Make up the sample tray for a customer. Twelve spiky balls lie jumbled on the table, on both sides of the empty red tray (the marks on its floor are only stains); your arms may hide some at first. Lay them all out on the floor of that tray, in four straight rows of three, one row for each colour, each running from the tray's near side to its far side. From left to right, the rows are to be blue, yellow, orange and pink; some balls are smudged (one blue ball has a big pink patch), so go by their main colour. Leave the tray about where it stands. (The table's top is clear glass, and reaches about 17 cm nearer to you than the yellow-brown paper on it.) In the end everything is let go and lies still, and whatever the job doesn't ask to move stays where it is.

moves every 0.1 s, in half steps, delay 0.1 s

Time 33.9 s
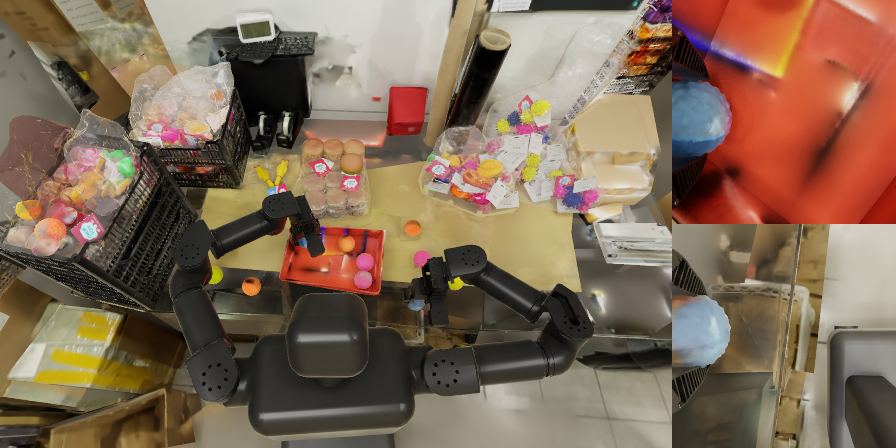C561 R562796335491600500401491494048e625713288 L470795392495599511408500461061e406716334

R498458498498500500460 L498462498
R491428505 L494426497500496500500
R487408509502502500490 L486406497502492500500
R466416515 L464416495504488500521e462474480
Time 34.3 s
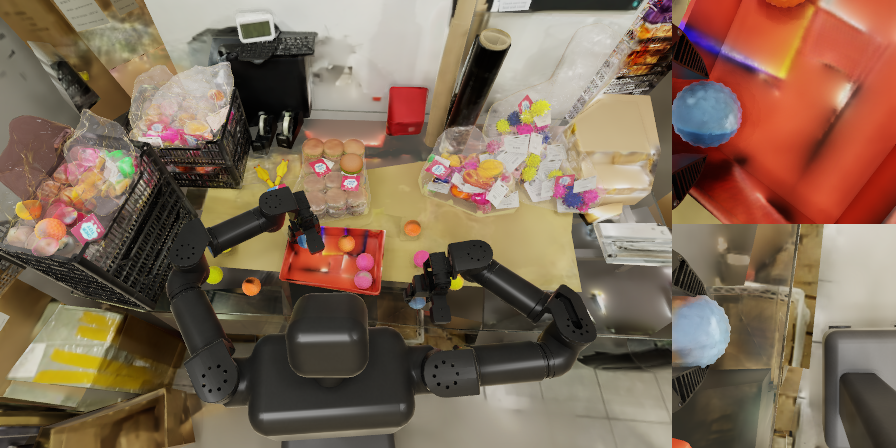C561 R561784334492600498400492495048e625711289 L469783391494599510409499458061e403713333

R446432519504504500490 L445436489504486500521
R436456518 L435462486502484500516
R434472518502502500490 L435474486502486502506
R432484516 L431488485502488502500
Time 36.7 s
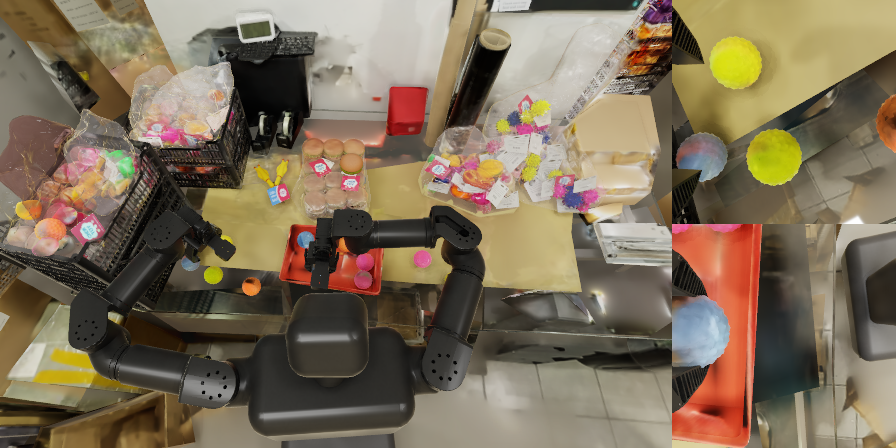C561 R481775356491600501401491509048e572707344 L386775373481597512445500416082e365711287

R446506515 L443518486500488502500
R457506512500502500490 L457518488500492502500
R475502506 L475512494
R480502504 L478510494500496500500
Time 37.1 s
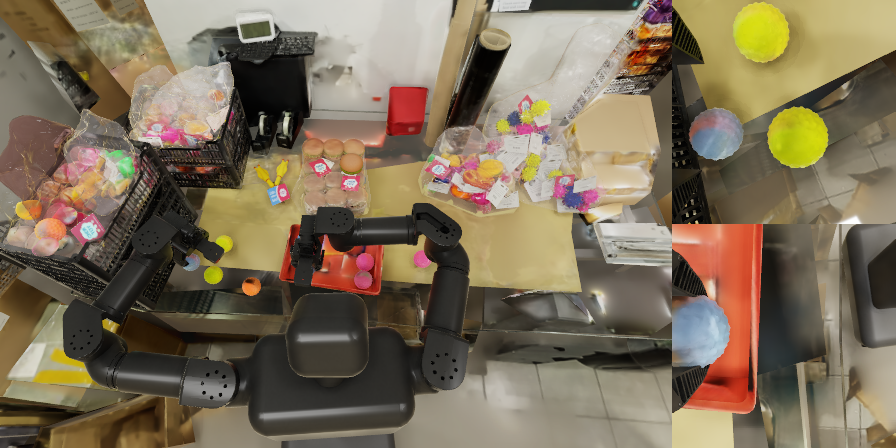C561 R472776358491600501401491510048e563708346 L378777372480597512450500413082e364712283

R479504506 L478510494
R478504504500502500490 L475512492500496500500
R482504504 L480510494500496500500
R486504503 L484508494500496500500
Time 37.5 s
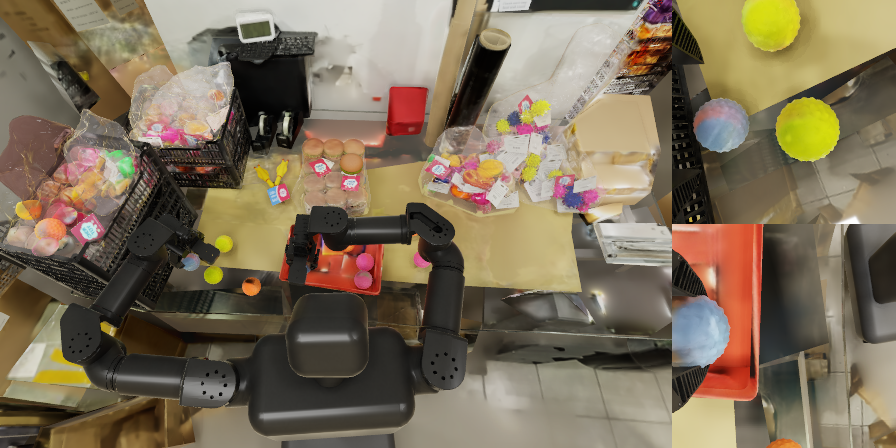C561 R468776359491600501401491511048e559708347 L374779371479597512452500412082e364713282

R488504501 L486508495
R488502501 L484508494500496502500
R488502501 L486508495
R488502503 L486508495
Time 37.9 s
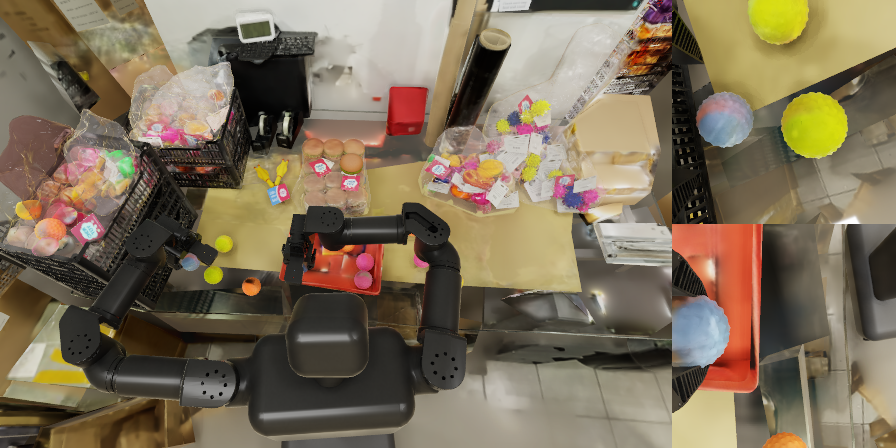C561 R466777360491600501401491512048e557709347 L372780370479597511454500411082e364713281

R490502501 L490506497
R496502500 L492504497
L496504498
L498504498
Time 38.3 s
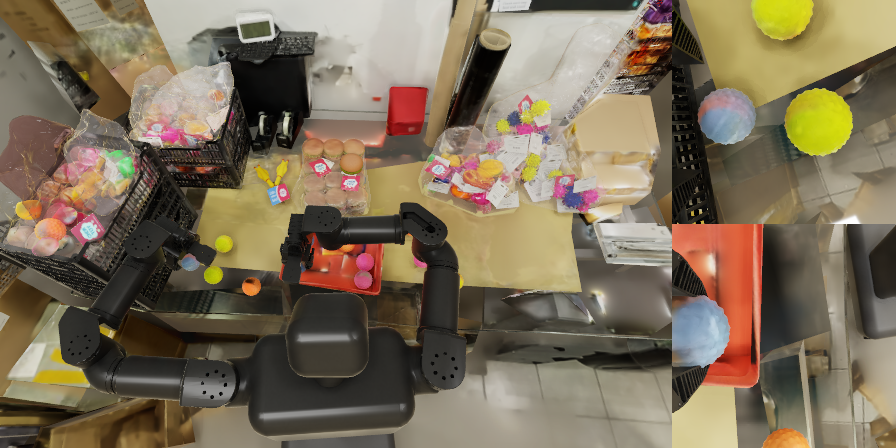C561 R465777360491600501401491512048e556709347 L371780370478597511454500411082e364713281

L498504498
L496502498
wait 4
R498522500 L500520502
R498544502 L500540502
R500564500 L496556502
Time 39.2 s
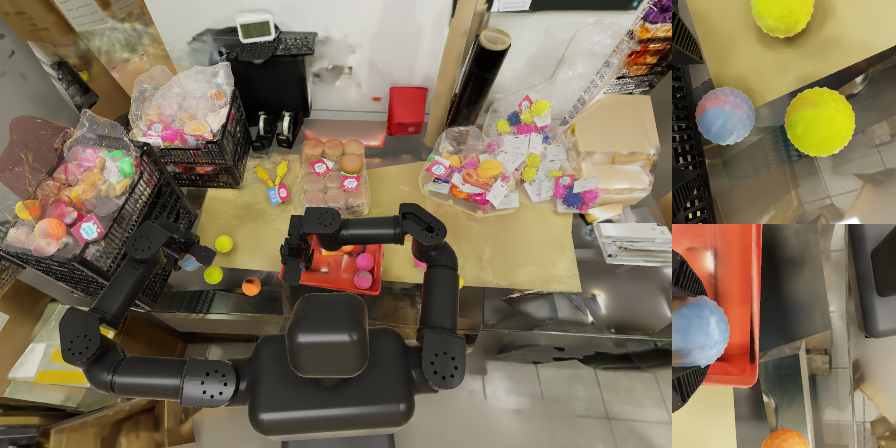C561 R465781360491600502401491511048e556711347 L370784370478597512454501411082e364714281

R502568500 L494560503
R502560498 L492554503
R502550500e498540498 L492544501
R500532500e500534498 L496528502498498500460
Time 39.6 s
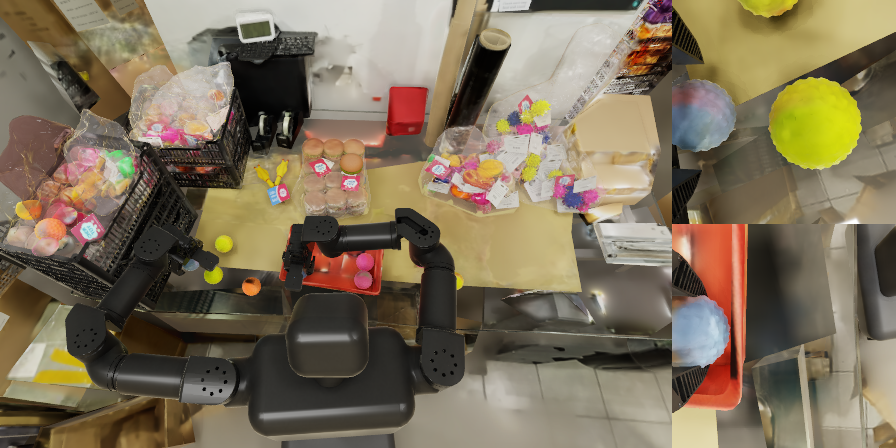C561 R465793361491600502401491511048e555716347 L369794371479597512454500411082e364715283

R500520496 L498516502498498500460
R498506502500502500517 L502506504500500500460
R498502502500502500517 L502502502500500500460
R498500502500500500515 L502502500500500500460
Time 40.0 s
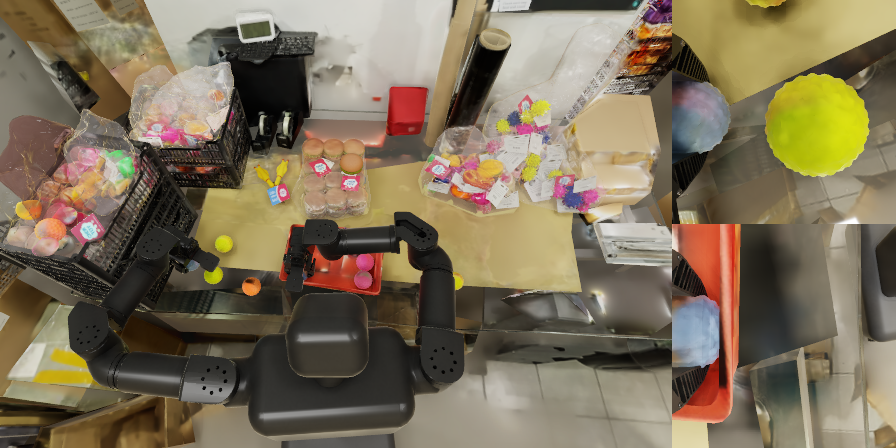C561 R465796360492600502401491512057e555720347 L368796371478597511455500411048e364715284

R500500502500500500506 L502504500500500500460
R500478502 L502484500500500500460
R502456500 L502464500500500500460
R508424503 L506430503500504498490
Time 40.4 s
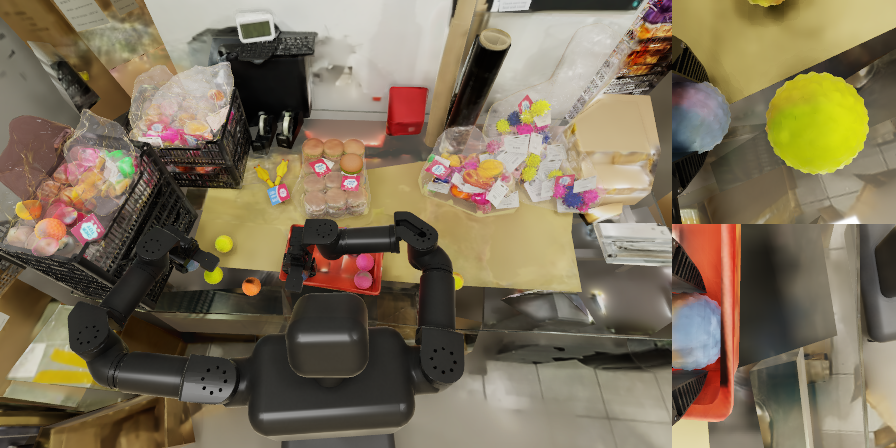C561 R465792360492600501401492512063e556718347 L368794371478597510455499411047e364715283

R518408504500498500500e520470500 L511410507502508498490
R533418507500496498519e532472499 L531412511504512500490
R548438507500496498519 L551424509504514500490
R561458510500498496516 L564446508502516498490
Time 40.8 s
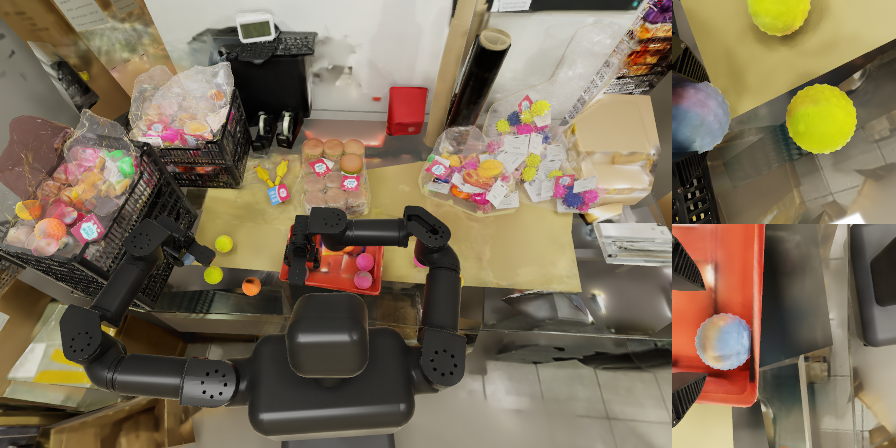C561 R472778361494600501401494510075e562713347 L373778371479597511449499414047e364713283

R564470508500498496507 L565464510502514500490
R568484507 L567480509500514500490
R568490507500496498500 L570486507500514500490
R569494509500496496500e552480483 L568490507502512500490
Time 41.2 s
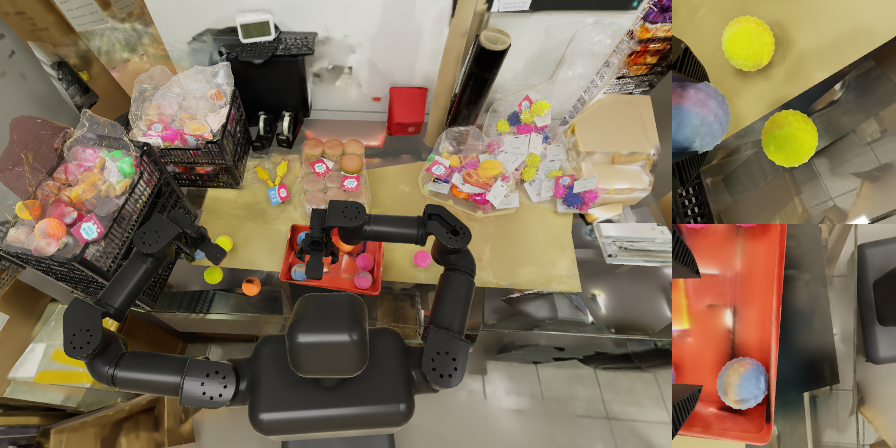C561 R486774362496600501400496508082e572710344 L386774372480597513441499419047e365711286

R569496509500496496500e550478483 L570492505502514500490
R571496509500498496500 L570494505500514500490
R572498507498498496500 L570496505500512500490e509508529
R572498507498498496500 L570498505500512500490e509508529
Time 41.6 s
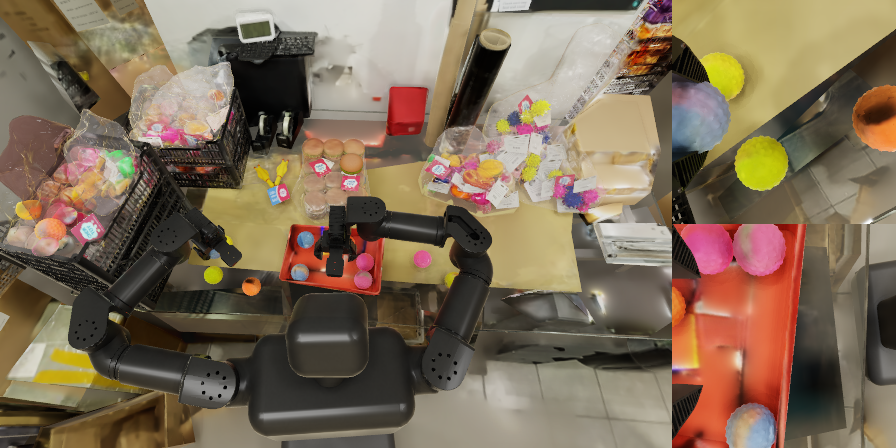C561 R502773364499600501400499505082e584708340 L401773373482597516434500425047e367711291

R569498509500498496500 L570502503500514498490
R569498509500496496500 L568498503500514500490
R571498509500496496500 L568498503500512500490
R571498511500498496500e541484474 L570498503500514500490
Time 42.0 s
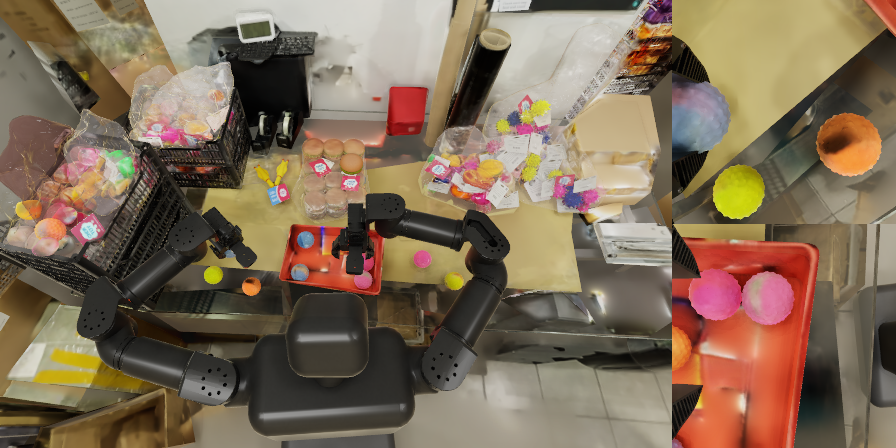C561 R514773365501600500400501503082e592707335 L413773374483597517428500431047e369712297

R571498511500498496500e537482473 L570498503500514500490
R571498509500498496500 L570498503500512500490
R571498509500498496500 L568498503500512500490
R571498511500498496500 L568500503500514500490
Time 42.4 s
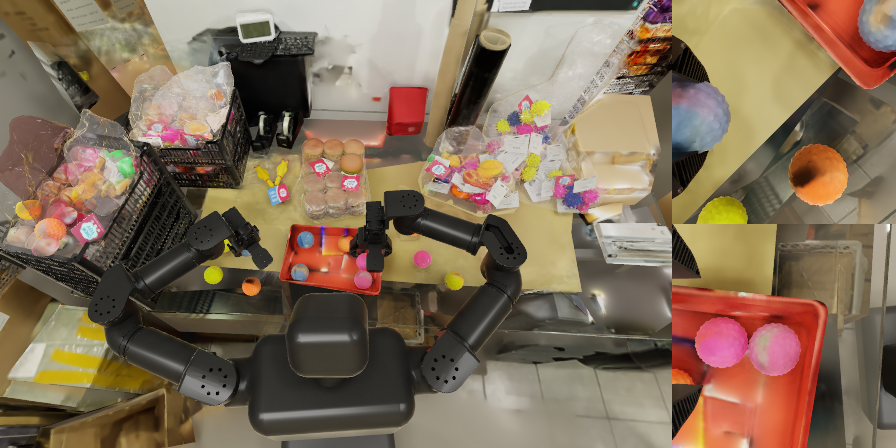C561 R528774367504600500400504500082e599705330 L426773375485597519422500437047e373711304

R571498513500500496500 L568498503500514500490
R573498511500500496500 L568498503498512500490
R573498511500498496500 L568500503498512500490
R571502511500498496500 L568502503500512500490
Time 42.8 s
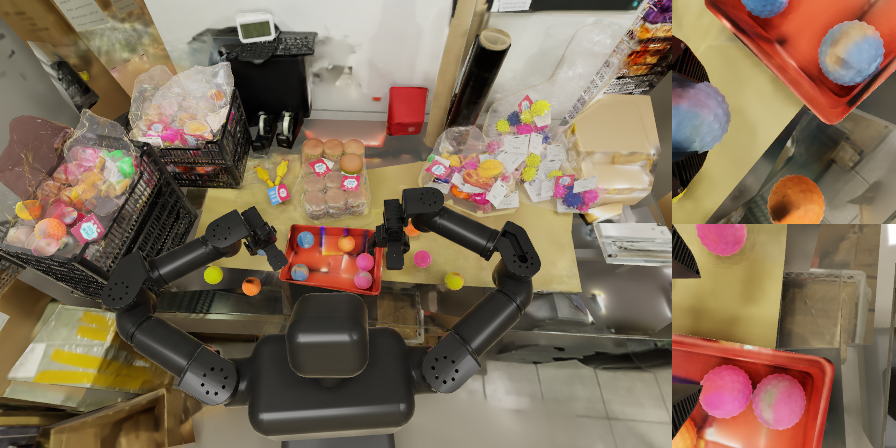C561 R542773369506600500400506499082e605706325 L439773375486597520417500445047e378710312

R571506511500498496500 L566502502500512498490e533486537
R571508511501498494500e518492480 L566504502500512498490e535484537
R571512511e516494481 L564502506502512500490
R565512510500498496500 L560504504500512502490
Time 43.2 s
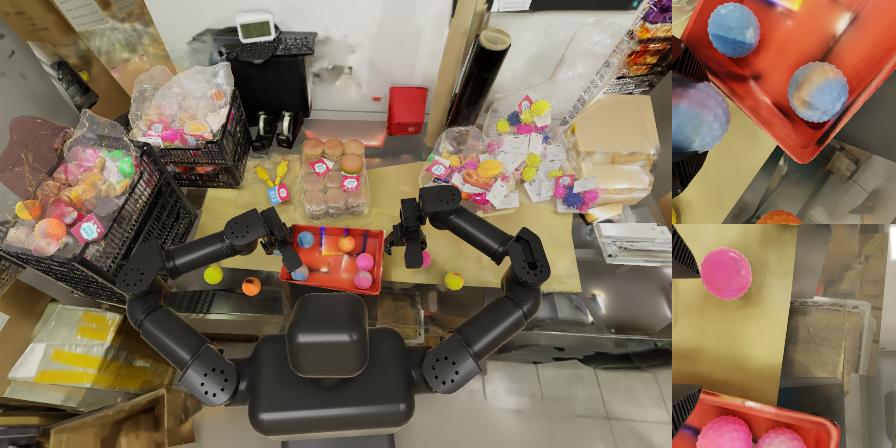C561 R556775371509600501400509496082e609706320 L453775376489597521412500452047e385709319

R556514507 L550504503500510500490
R542512504 L540506502500506500490
R524508502 L524504502
R520506502500500498500 L520504502500504500490
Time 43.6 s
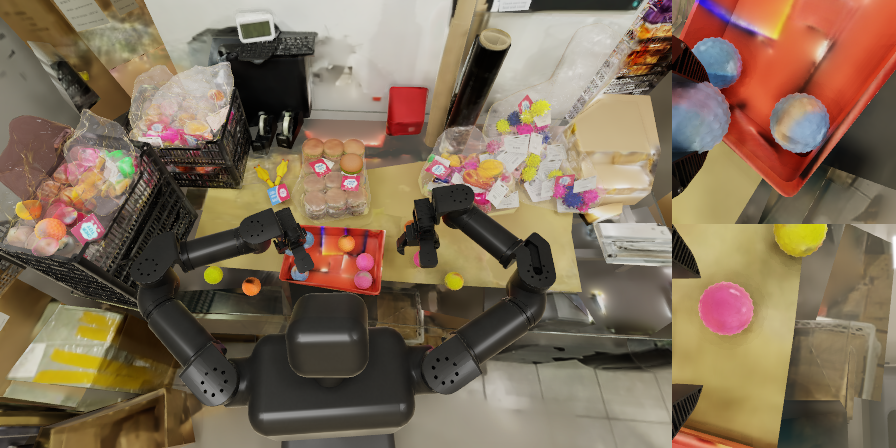C561 R565778372510599501401510496082e611706318 L461775376490597522410500457047e390708324

R522508502 L520504502e515484511
R522508502 L522504500500504500490e517482512
R518506502 L516498504
R514506501498500498500 L514498501500502500490
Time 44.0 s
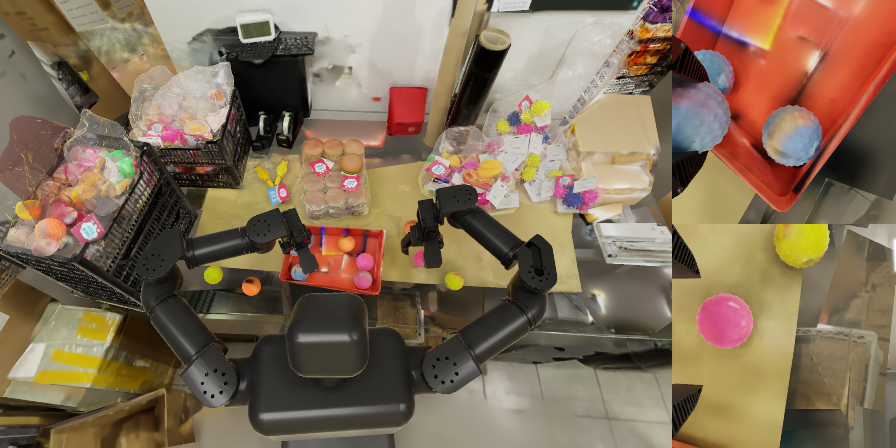C561 R568779372511599501401511495082e612707317 L464777377490597522409500458047e393707326

R514506501 L514498501
R512504501 L512500501500504500490
R512504501 L512500501
R512504501 L512500499
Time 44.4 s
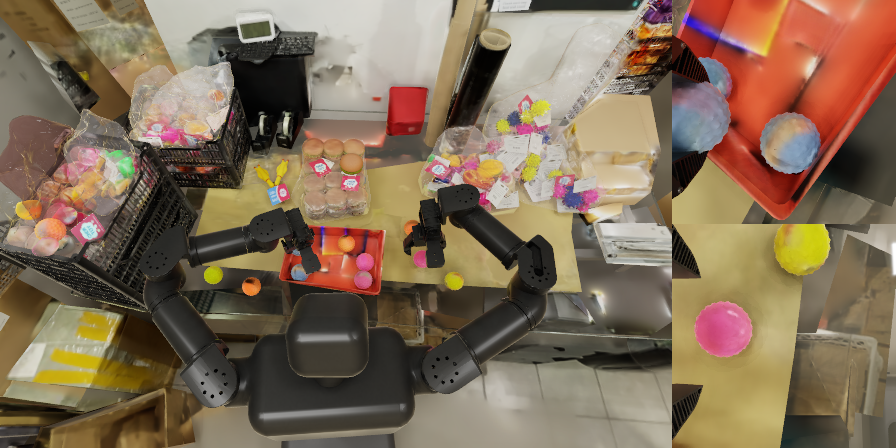C561 R571780372512599501401512495082e612707317 L466777377491597522408500460047e394707327

R510502501e500490498 L510500499
R504500500e500490500 L506500501e506488503
R504498502 Le504488500
L500496502
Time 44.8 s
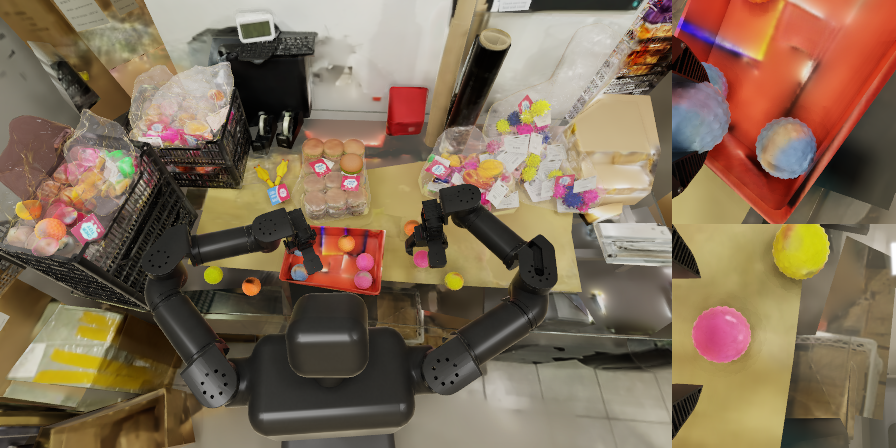C561 R572780372512599500401512495082e612706317 L467777377491597522408500460047e395706328

hold
hold
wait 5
R500520500 L500522500
R500540500 L500546500
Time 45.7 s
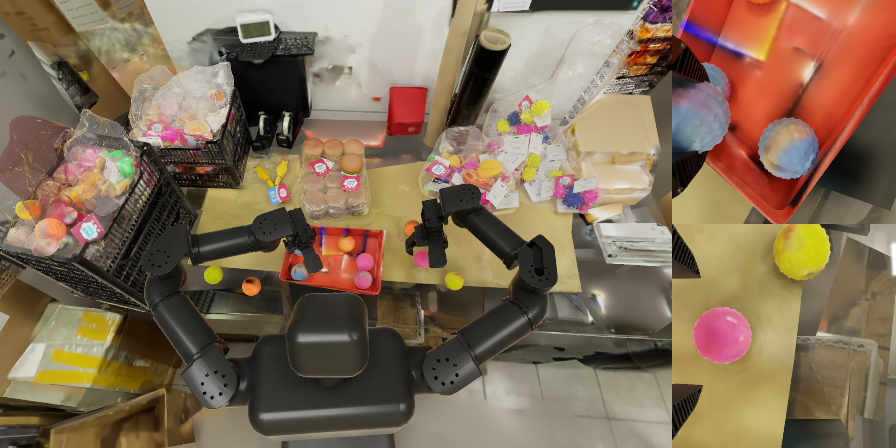C561 R572781373512599501401512495082e612707317 L467777377491597523408501460047e395707328

R502556496 L498568496
R502560498 L498574496
R504552498 L498564496
R504542498 L496554496
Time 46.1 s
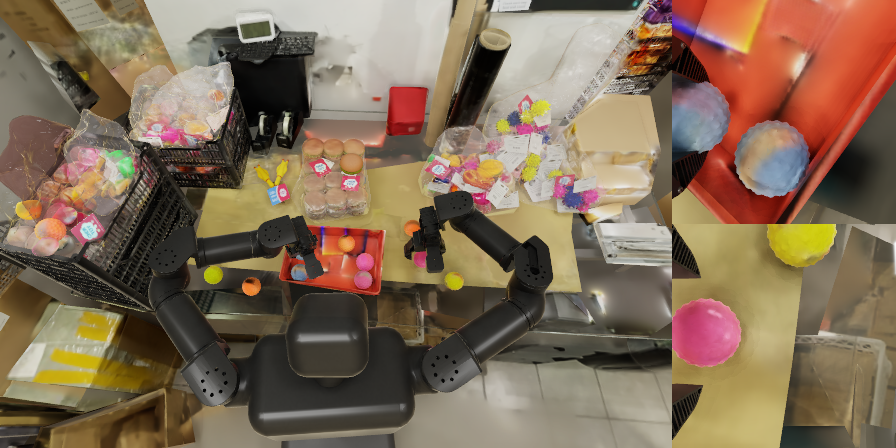C561 R573793373512599501401512495082e611710318 L468790377491597522408500461047e396711329

R502528498500500500460 L498536498
R500518498500498500460 L498524498
R498508500500500500460 L500512500500500500517
R498504500500500500460 L498508500500500500517
